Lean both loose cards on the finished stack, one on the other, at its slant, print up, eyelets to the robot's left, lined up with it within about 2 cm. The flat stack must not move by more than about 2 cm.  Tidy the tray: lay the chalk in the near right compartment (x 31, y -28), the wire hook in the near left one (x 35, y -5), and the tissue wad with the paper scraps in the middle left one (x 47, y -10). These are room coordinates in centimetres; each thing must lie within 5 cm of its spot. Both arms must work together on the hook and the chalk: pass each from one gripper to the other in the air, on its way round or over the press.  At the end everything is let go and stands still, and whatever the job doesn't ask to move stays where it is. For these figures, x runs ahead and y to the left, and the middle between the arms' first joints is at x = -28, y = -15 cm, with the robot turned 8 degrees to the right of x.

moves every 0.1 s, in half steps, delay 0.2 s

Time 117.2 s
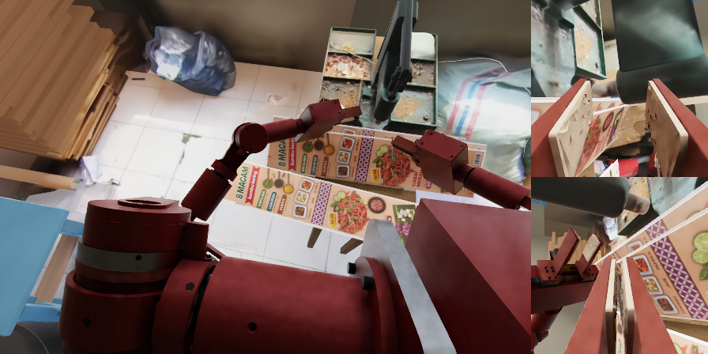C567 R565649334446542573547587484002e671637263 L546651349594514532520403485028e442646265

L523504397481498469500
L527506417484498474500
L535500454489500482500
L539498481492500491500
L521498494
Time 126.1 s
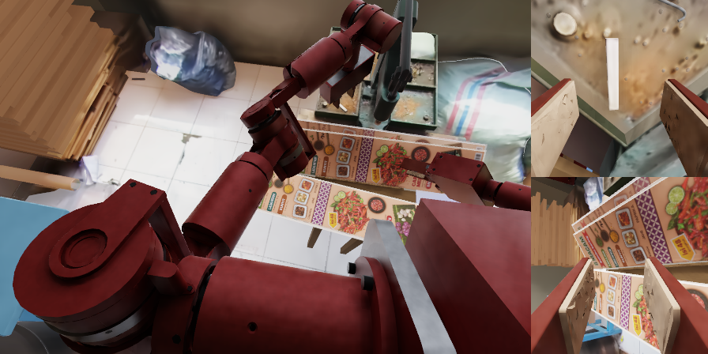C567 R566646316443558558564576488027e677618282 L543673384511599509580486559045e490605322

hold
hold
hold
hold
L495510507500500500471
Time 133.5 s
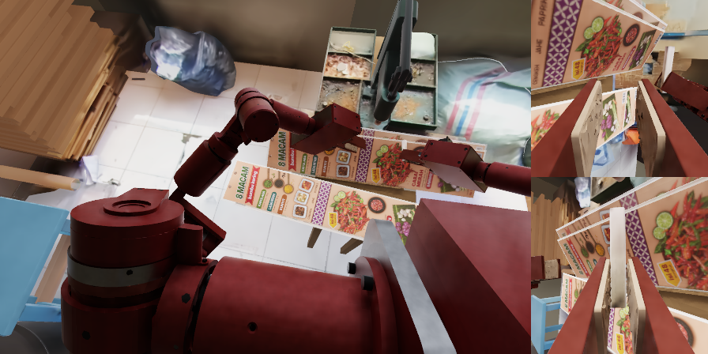C567 R574653331449566555574566491008e680607288 L537651332583555503555417492017e434638281

R564536607497486458493 L382530509505474481500e448500369
R556542608498486452493 L382530509505474481500
R547546612499484447493 L384526509505474481500
R543548614499482443493 L382526509505474481500
R529546592498486454493 L384526509505474481505
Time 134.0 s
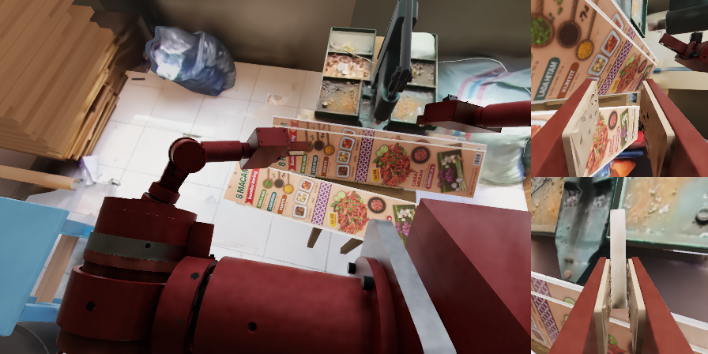C567 R591664361474583549596528504008e675589298 L505658336589538527540409496022e419639250

R520546570498490464493 L386524509505474481505
R510544535499494480493 L384524511507476481500e529512453
R499540508 L386526511507476479500e534518470
R498530500 L394524511505476479500
R498520498 L400524510505478483500
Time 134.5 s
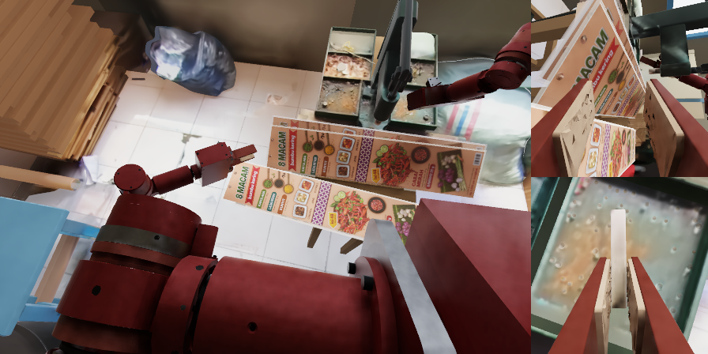C567 R597676377494588547599500512008e655588301 L472665339584520550524403497027e420638234

R500510498500500500514 L420526509504482487500
R500504500500498500509 L440526508502486489500
L466526504503494493500
L484528503501498496500
L494516503
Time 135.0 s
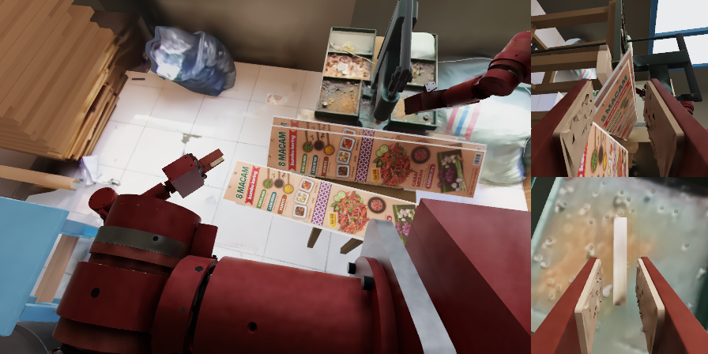C567 R597678377494588547599500513017e654591301 L453672340578509562514401496027e423641234

hold
hold
hold
R499484496 L506520501499500494500
R501468492 L512540502498500486500
R504454477499500504500 L517540503495500485500
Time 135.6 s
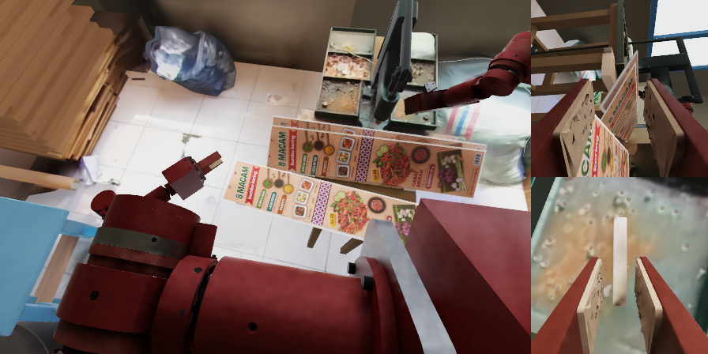C567 R596678376493588547599500513017e657590301 L453676341578506562511401496027e425642237

R510444462499502508500 L519534503496500487500
R518452424499502518500 L524524498499502492500
R527466394498502527500 L530514495499502494500
R536472387496502527500 L529508493500500498495
R533470381497502529500 L529506491500500500495
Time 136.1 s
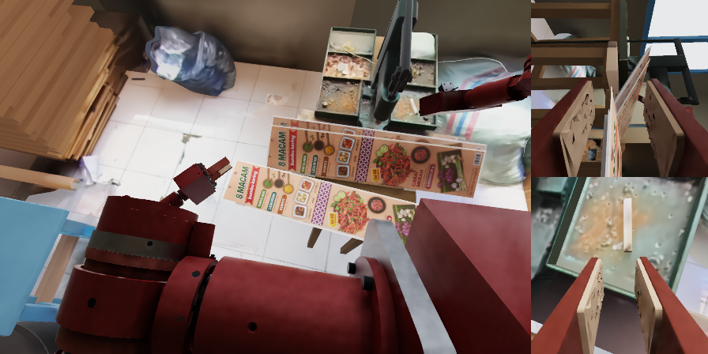C567 R599666359482587545598514511017e675585298 L459684340579500562501400499027e429645243

R533476383497502533500 L521504492
R534484385496502537500 L513502496
R534494389495504541505 L506500497500500500477
R531500392495504545505 L502500498500500500477
R538512396494506550500
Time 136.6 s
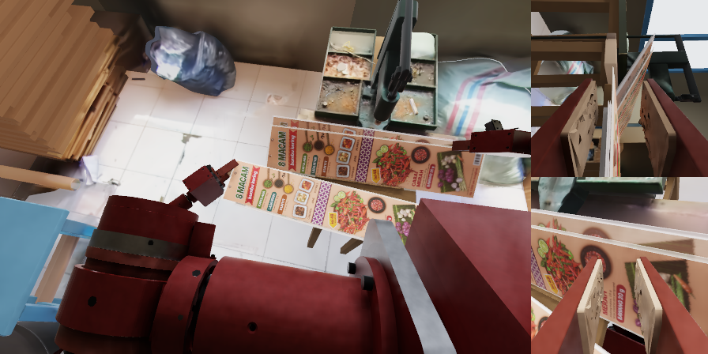C567 R606659328454578543588547508020e707586280 L464684339579499562500400499002e432646241

R534516397495506556500
R533524395493506558506
R536530399492508560506e543506404
R528528402492506560500 L500494500
R531530406491506558500 L500488500
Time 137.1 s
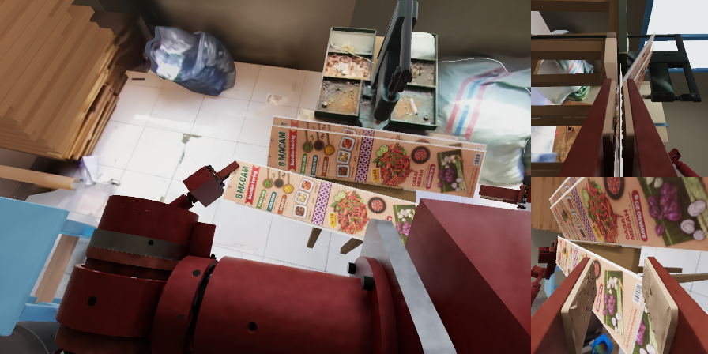C567 R614663300422545543551586502027e727593252 L464685339579499561500400499002e432646240

R522530427495504545500e493554459 L500482500
R515532441495502533500e486558464 L500476500
R511532466499500520500 L500474500
R505536479499500508500 L500472500
R501520492 L500486498
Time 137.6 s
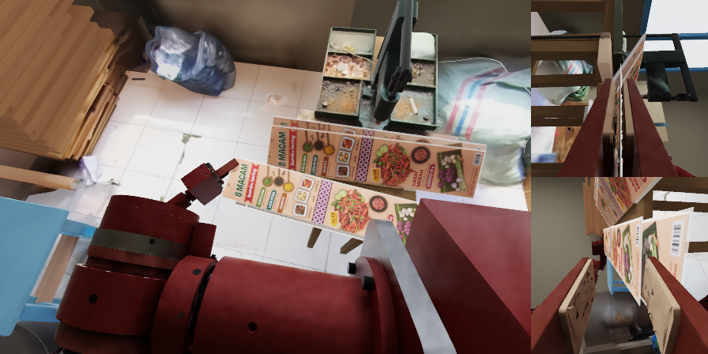C567 R619672282411516544516599496027e727601242 L464679339579500561501400498002e432645238

R500504498
hold
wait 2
R492520501501500508500 L510494511508498497499
R486538502505502515500 L520486523515496495499
R482538501505502517500 L534478537523494492499
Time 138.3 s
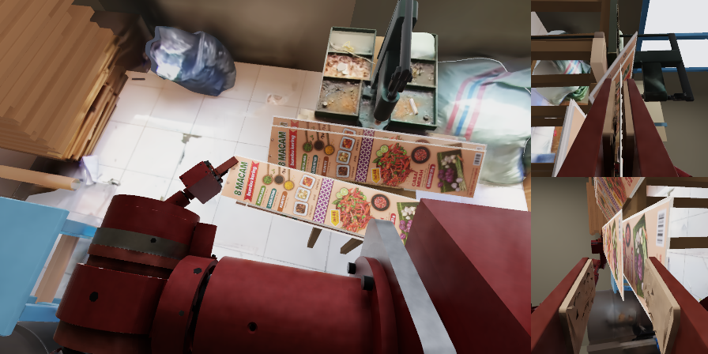C567 R619675282411511544511599497027e723608242 L465677340578498562501400496002e433646238

R480538501505500515500 L544474545529494491499
R474530504504500510500 L545472549531494491499
R470518505501500508500 L545472549531494491499
R471510507501500504495 L544472547531494491499
R473504507500500500495 L542472548531494491499
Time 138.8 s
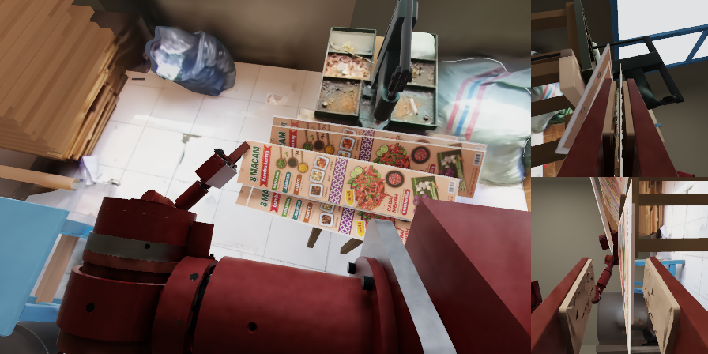C567 R614684283411500545500600500027e714621243 L476671351574476563495405470002e443650250

R481502505 L535484541523496492499
R487500504 L526494534517498493499
R492500503500500500476 L514506526510498496499
R498500502500500500476 L505514517
L502514512
